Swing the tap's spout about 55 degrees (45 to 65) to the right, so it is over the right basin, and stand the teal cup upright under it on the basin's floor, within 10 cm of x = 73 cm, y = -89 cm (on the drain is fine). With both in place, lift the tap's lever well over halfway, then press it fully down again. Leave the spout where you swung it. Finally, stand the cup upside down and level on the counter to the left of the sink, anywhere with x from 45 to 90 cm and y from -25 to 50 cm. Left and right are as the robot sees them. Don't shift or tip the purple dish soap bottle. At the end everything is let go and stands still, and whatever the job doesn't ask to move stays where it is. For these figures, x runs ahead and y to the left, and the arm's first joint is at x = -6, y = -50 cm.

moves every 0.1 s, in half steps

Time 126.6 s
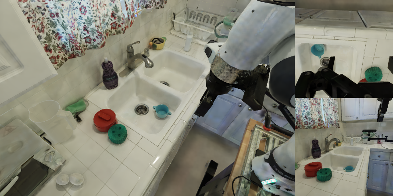C549 R548612335491599512447505416089e666535286

R484510529501502504492
R468522555503504505492
R446538598506508509481
R431552629507510511488
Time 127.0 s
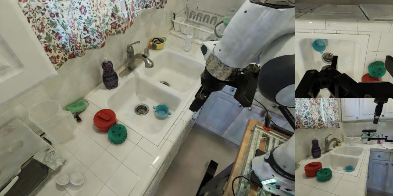C549 R543614343488598515444505417075e661533288

R421560646507510511477
R414562651505510511487
R408558653507510511476
R404552654507510511487
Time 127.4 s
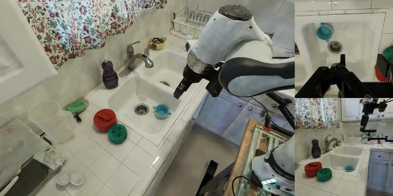C549 R533624365482596519438504421052e645529297

R403550654507510511477
R403550654507512513487
R403550654507512513477
R403550654507514513487
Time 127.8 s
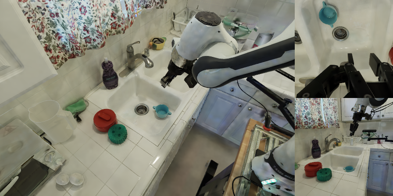C549 R520632386477594524435503424028e628529311

R403550654508514515477
R401550655508514515488
R403550654508514515481
R406550651509514512492
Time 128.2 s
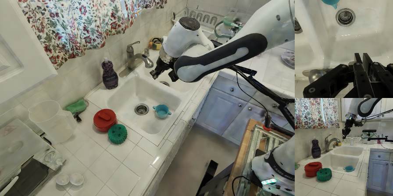C549 R508641408472592529430501429007e613535326

R409548646509512510489
R412546642509512510500
R417544638508510508500
R420544635510510508500
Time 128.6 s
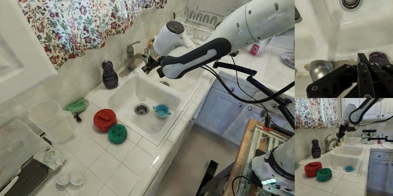C549 R498649427469589533427500432000e601545339

R427540628510510508500
R429536621510508508500
R447522585508506506500
R462508555505504505500
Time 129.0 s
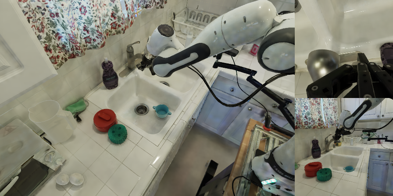C549 R491655440468588536425500434000e594556347

R477496531
R487486516
R492484510
R494486508
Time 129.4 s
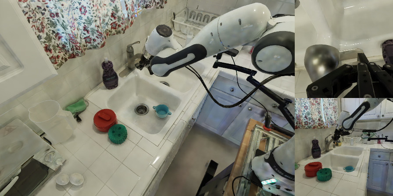C549 R488656443467587537424500434000e592558349

R496490507
R499494504
hold
hold
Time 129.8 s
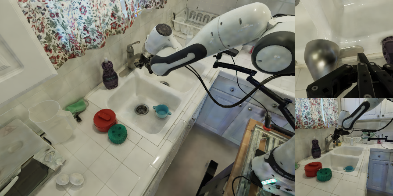C549 R488654444467586538424500435000e592558349

hold
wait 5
R511504512
R524510521
R541512533
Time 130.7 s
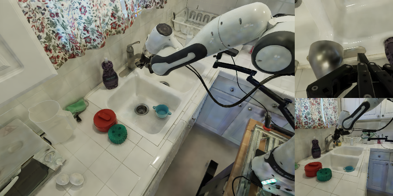C549 R490655445468587538423500436000e593558350

R553512540500496500500
R565510544500492500500
R568508541499490502500
R573504544499488502500
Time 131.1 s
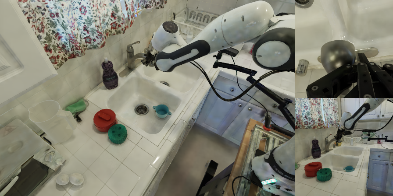C549 R499656454469587539424502435000e596559353

R576502547497488505500
R575502551497488505500
R569500555497488505500
R562502559497488505500
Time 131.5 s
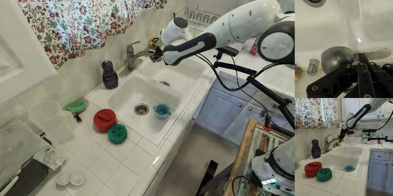C549 R510656464468587537427502432000e603559358

R553502565497488505500
R543502572497488505500
R533502581498488507500
R520502581498488507500
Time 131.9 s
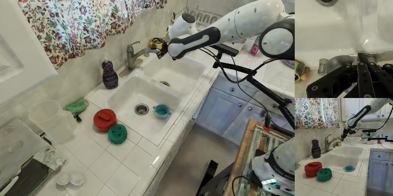C549 R520656474467588536429503429000e607561364

R512502581498488507500
R505500577498488507500
R499500577500490508500
R491498554500492508500
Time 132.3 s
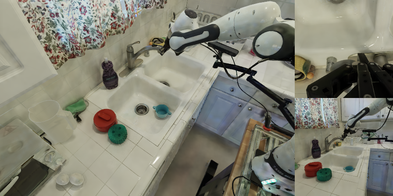C549 R524657484467588534432503427000e609568369

R486498534500494508500
R483496515498494509500
R483494506498494509500
R484492502498494509500
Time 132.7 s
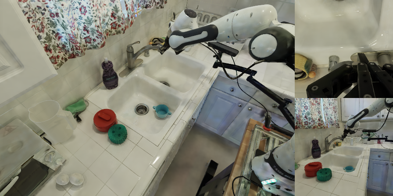C549 R523657487466588534432503426000e609571371

R486492501498494509500
R488496501500496506500
R494500501
hold
